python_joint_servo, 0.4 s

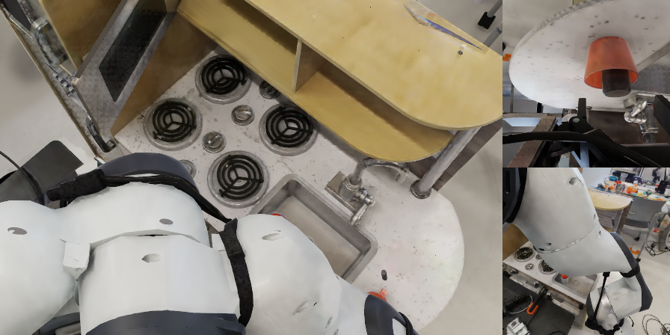R joints -23 60 -22 -103 107 122 -151, 534 -332 72, 68 30 -67, -42 91 -1, 67. Camera 267 -284 1062, 29 29 -91, 71 -71 0
arm.servo_j([-0.406, 1.047, -0.379, -1.802, 1.866, 2.124, -2.643])
arm.gripper.move(0.067)

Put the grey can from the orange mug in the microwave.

arm.servo_j([-0.420, 1.102, -0.375, -1.750, 1.864, 2.104, -2.642])
arm.gripper.move(0.068)
